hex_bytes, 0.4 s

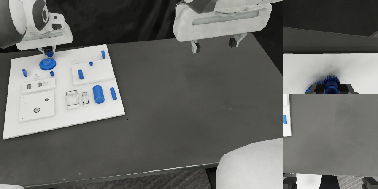R 168 379 490, 2 100 2, 98 -2 19, 78. L -364 654 807, 0 100 0, 97 0 24, 15. Camera 700, 0 75 66, 100 0 0

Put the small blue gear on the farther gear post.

8008008008008008000007FB7FE86D800800800DF5
